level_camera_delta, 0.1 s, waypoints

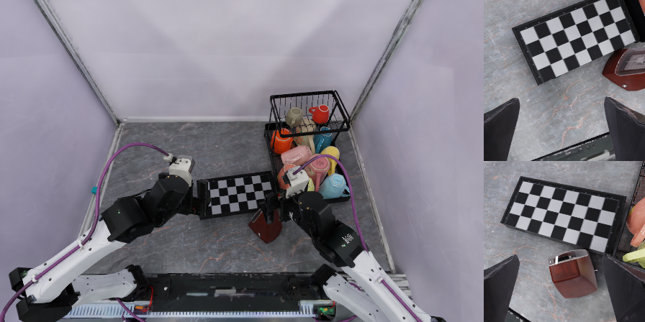R 99 719 314, -48 42 77, 87 17 46, 87. L -142 699 314, 30 63 72, 95 -15 -26, 87. Camera 981, 0 85 53, 100 0 0

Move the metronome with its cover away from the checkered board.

R515505485500493500500 L550510500504506500500
